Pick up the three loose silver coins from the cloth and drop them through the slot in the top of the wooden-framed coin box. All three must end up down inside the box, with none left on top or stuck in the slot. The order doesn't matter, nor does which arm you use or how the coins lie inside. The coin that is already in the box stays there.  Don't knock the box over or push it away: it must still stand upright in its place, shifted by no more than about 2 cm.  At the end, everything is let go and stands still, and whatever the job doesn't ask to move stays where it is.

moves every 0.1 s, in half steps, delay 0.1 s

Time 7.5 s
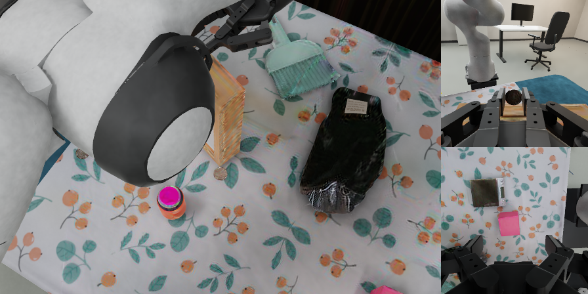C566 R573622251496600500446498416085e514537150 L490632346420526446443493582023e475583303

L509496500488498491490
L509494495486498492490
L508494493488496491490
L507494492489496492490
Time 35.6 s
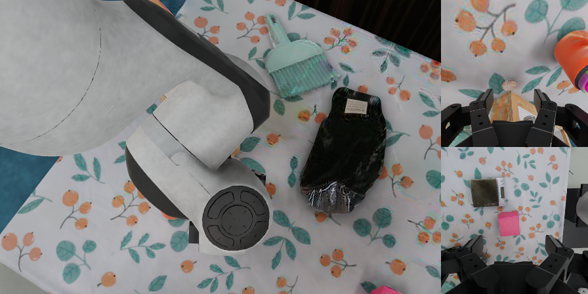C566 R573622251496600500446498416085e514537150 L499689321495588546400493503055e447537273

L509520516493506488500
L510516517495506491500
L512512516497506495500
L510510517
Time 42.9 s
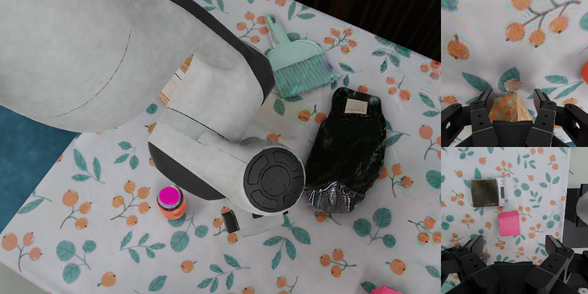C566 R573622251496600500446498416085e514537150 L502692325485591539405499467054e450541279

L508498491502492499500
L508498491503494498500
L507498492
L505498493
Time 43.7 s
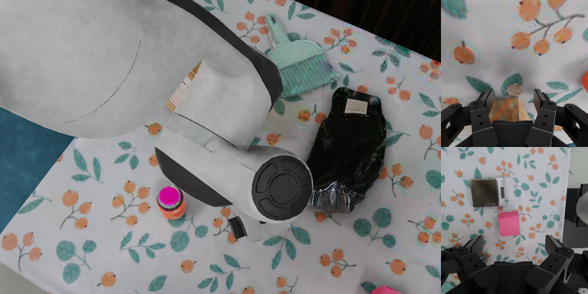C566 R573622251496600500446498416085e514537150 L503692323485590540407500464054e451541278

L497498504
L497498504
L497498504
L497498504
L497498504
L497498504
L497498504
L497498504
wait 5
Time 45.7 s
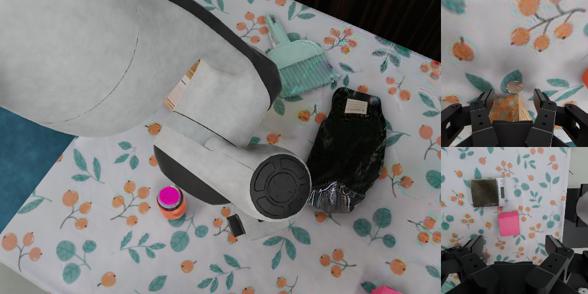C566 R573622251496600500446498416085e514537150 L503692324485590541406500465054e451541278

L499506494498498501460
L499506494498498501460
L499506494498498501460
L499506494498498501460
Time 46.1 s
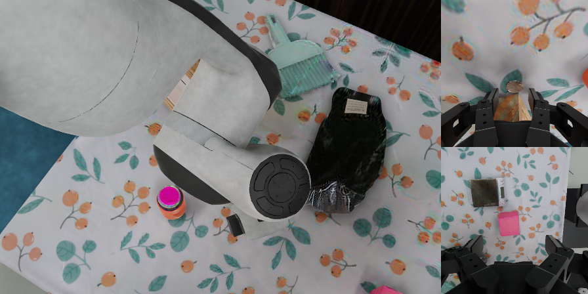C566 R573622251496600500446498416085e514537150 L503692324485590541406500465041e451541278

L499506494498498501469
L500506496498498501478
L500506496498498501478
L500506496498498501478
L500506496
L500506496
L500506496
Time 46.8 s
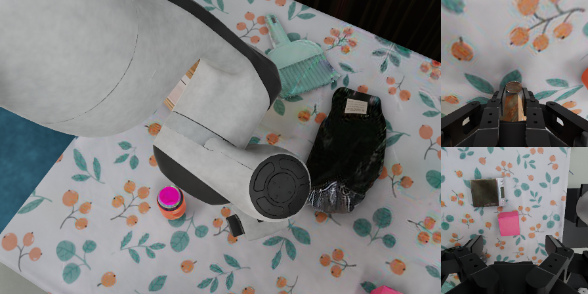C566 R573622251496600500446498416085e514537150 L502692324485590540406500465022e451541278

L500506496
L500504496
L500504496
L500504496
L500504496
L500504496
L500504496
L500504496
L500504496
L502500492
L503494489
L509488472
L518484455
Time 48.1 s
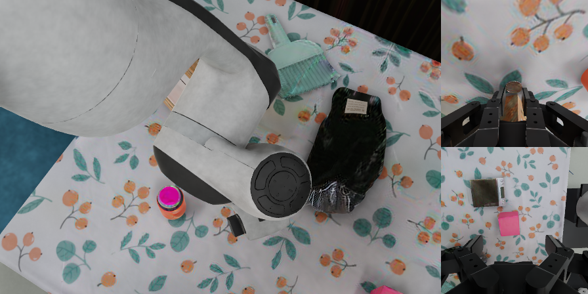C566 R573622251496600500446498416085e514537150 L503692324484590540407500463022e451541278

L522486442
L524488436
L515492450
L510494465
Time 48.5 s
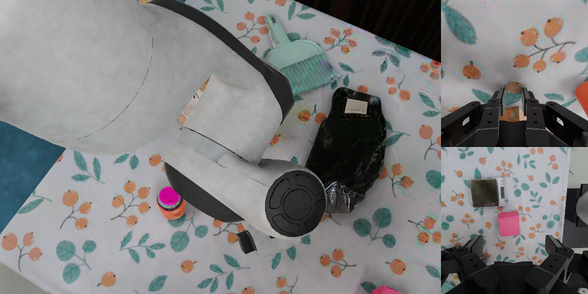C566 R573622251496600500446498416085e514537150 L506692316484591538407499464022e452540277

L503494480
L499494489
L496494493502500499514
L496494493502500499514
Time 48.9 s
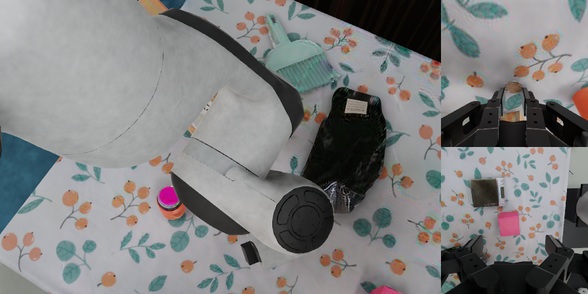C566 R573622251496600500446498416085e514537150 L507692314484591539407499464023e453540276

L496494493502500499514
L500492496502500499506
L505490497
L505490497
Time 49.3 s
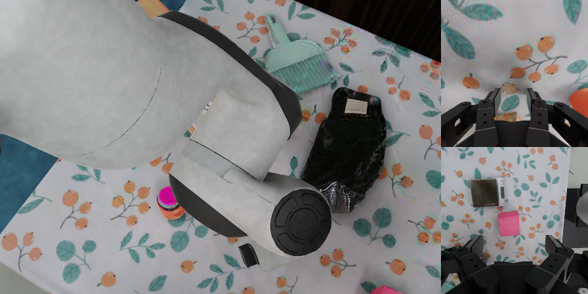C566 R573622251496600500446498416085e514537150 L506692313484591539407499464036e453540275

L504492500
L504492503
L500492504
L501492506
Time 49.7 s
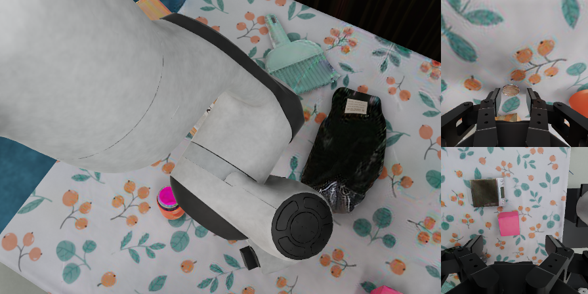C566 R573622251496600500446498416085e514537150 L507692312484591539407499464035e453540275

L500492504
L499492503494502497519
L500492500484502493519
L500494496475504491516
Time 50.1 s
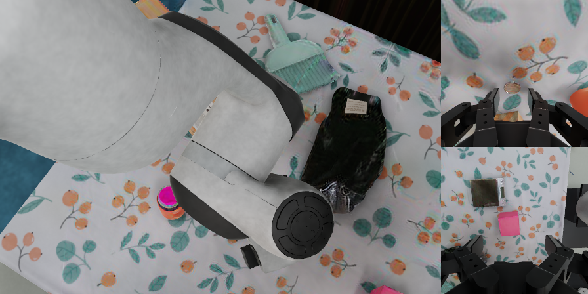C566 R573622251496600500446498416085e514537150 L507691312485591539407500463043e452540275

L498496497469506490507
L497500499466508489500
L498502497465510487500
L499506494465510487500
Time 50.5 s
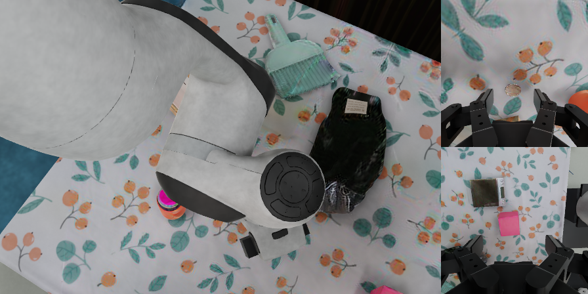C566 R573622251496600500446498416085e514537150 L508690311489595528407499463055e450539275

L499508494465510487500
L502510495465510487500
L503512494464510486500
L504518495469510485500
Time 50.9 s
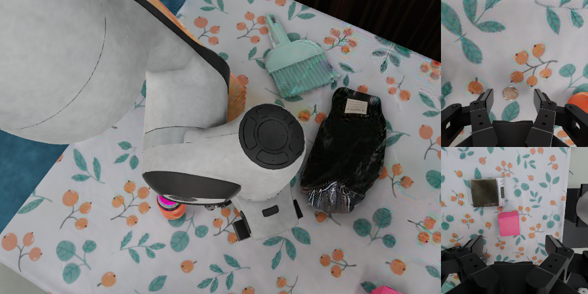C566 R573622251496600500446498416085e514537150 L507690310494599510406498465055e446539277

L507522496474510487500
L510522497482508489500
L512518498488506491500
L515514498492506493500
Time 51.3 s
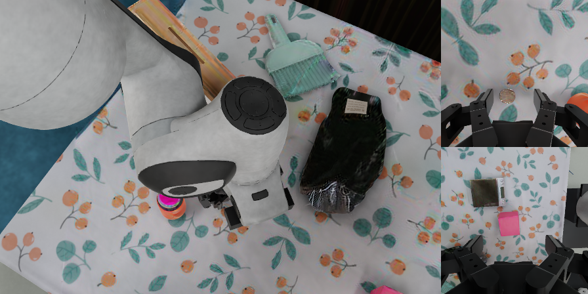C566 R573622251496600500446498416085e514537150 L506691310497600500406498467055e443539281

L516510500493506492500
L515508503494506494500
L512508505494504494500
L507506505
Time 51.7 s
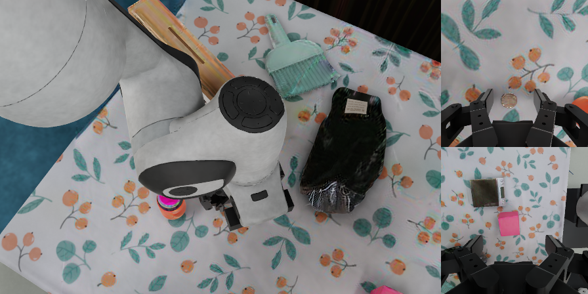C566 R573622251496600500446498416085e514537150 L507692309499600498405499469055e443540282

L505506504
L504502503
hold
hold
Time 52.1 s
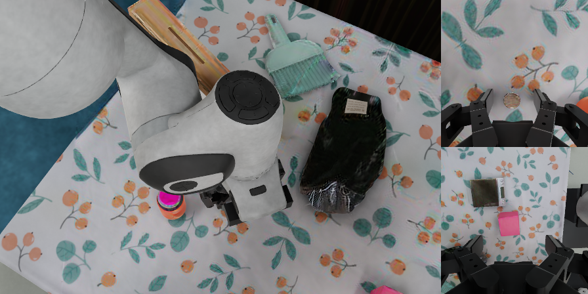C566 R573622251496600500446498416085e514537150 L508693310501600496405500470055e442541285

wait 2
L496498500
L496498500
L496498500
L496498500
L496498500
L496498500
L496498500
L496498500
L496498500
L496498500
L496498500
L496500500
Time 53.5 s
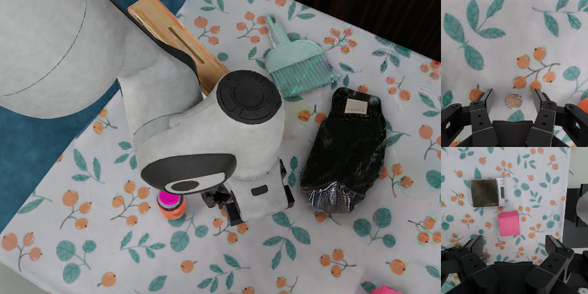C566 R573622251496600500446498416085e514537150 L509693310501600496405500470055e442541285

L496500497
hold
hold
hold
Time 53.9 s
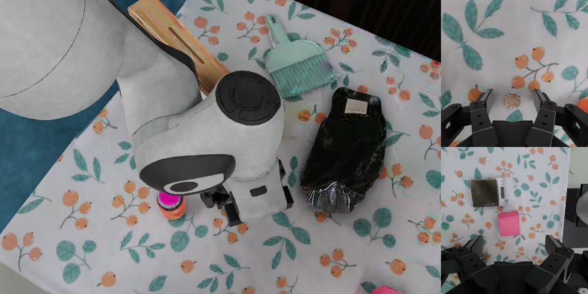C566 R573622251496600500446498416085e514537150 L508693310501600497405500470055e442541284

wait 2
L500502504
L500504509
L500504509
L501502506
L505502504
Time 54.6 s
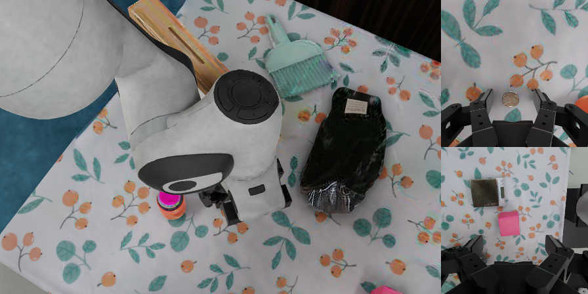C566 R573622251496600500446498416085e514537150 L507693310501600497405500469055e442541284

L506502503
L506502503
L506502503
L506502503
L505502504
L504502503
hold
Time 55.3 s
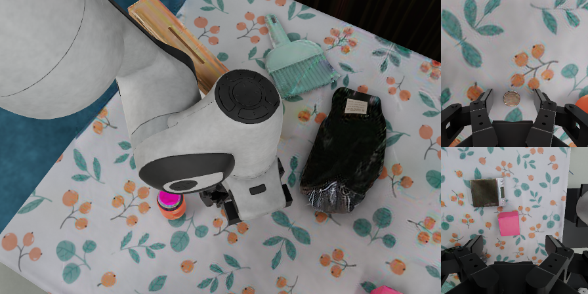C566 R573622251496600500446498416085e514537150 L508693310501600497405500469055e442541284

hold
hold
hold
hold
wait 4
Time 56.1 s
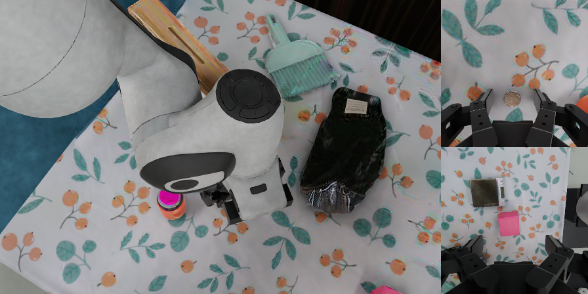C566 R573622251496600500446498416085e514537150 L508693310501600497405500469055e442541285

hold
hold
hold
L498500501501500502460
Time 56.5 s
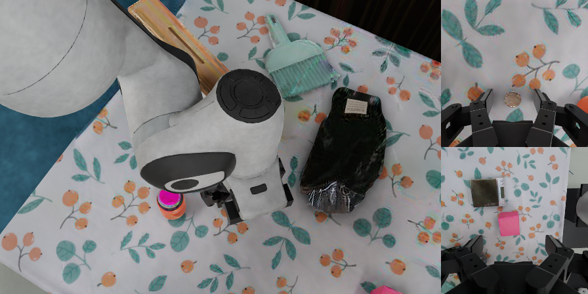C566 R573622251496600500446498416085e514537150 L508693310501600497405500470055e443541285

L498500501501500502460
L500500500500498500460
L502498499500498500460
L496500497500498500469
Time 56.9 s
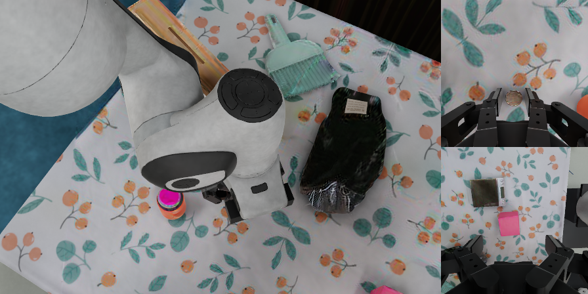C566 R573622251496600500446498416085e514537150 L509693311501600497405500470027e443542285

L495502496498498501477
L495502496498498501478
L495502496498498501478
L495502496
L495502496
L495502496
L495502496
L495502496
L495502496
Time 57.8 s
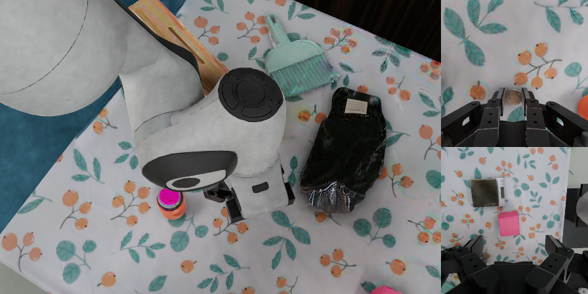C566 R573622251496600500446498416085e514537150 L509693311501600497405500470023e443541285

L495502496
L495502496
L495502496
L495502496
L495502496
L495502496
L494496494
L496490493
L501470493500504504490
L503448494502510508490
L517410502509528516490
L528376514514544524490
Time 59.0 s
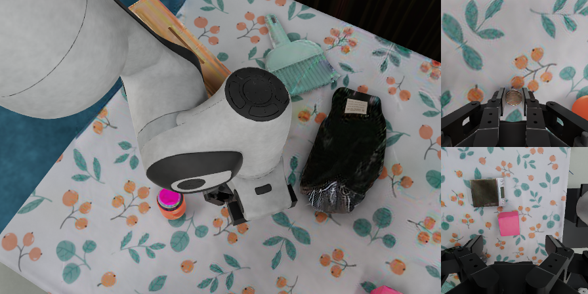C566 R573622251496600500446498416085e514537150 L508691309497600495405496470023e442540283

L540348530518562536490
L550330536520574544490
L555328540514584549490
L560332537507588553490
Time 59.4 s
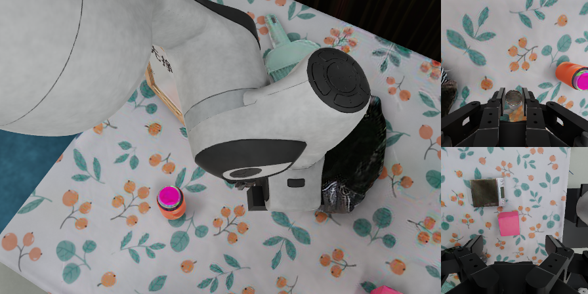C566 R573622251496600500446498416085e514537150 L512673312477597505403477497023e443536272

L556346542496588555490
L552360547487584555490
L541380553474574551490
L533398555462564551490
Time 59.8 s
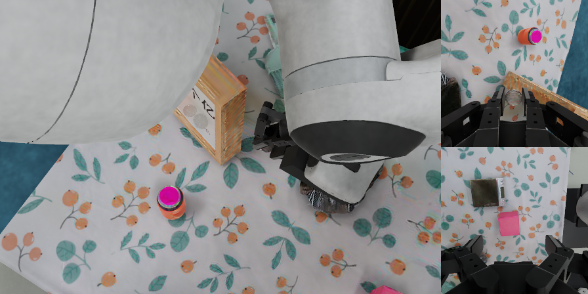C566 R573622251496600500446498416085e514537150 L517649317454586521421449535023e447536269

L517416559450548546490
L504430564442538544490
L485444571432522538490
L470456577427510537490
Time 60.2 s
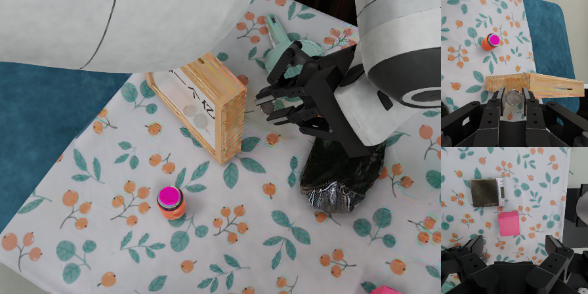C566 R573622251496600500446498416085e514537150 L515634325436575516447442562023e451541278

L453468579420494533490
L444480580414484530490
L438496578409474526490
L437508572407468522490
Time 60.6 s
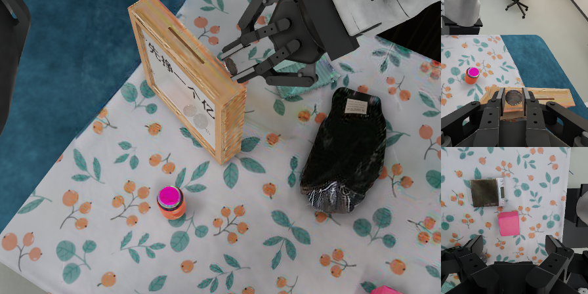C566 R573622251496600500446498416085e514537150 L502627336421560489456457578023e456553292

L451520560413466517490
L467528548422468512490
L493530532436476504490
L508528518449482499490
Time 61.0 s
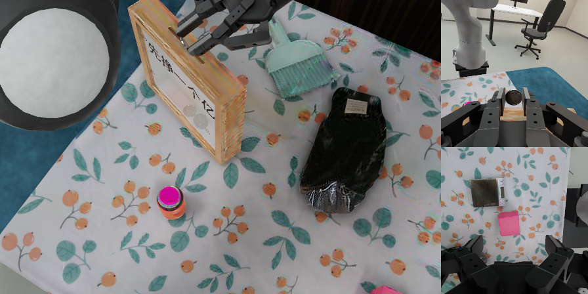C566 R573622251496600500446498416085e514537150 L489629345418536455447482583023e462572306

L521520509465488495490
L526512506477494492490
L525506507485496490490
L520504507492500491490
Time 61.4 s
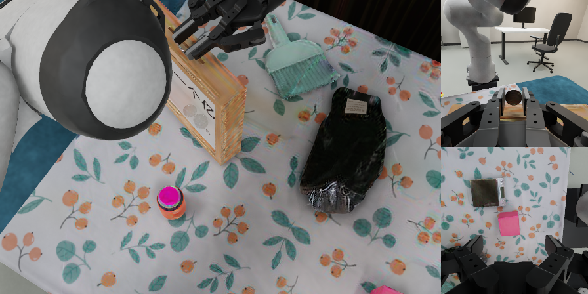C566 R573622251496600500446498416085e514537150 L488633346421524444441495581023e468587310

L515504510497500490490
L510504510497502490490
L508504509498502492490
L505504509498502492490
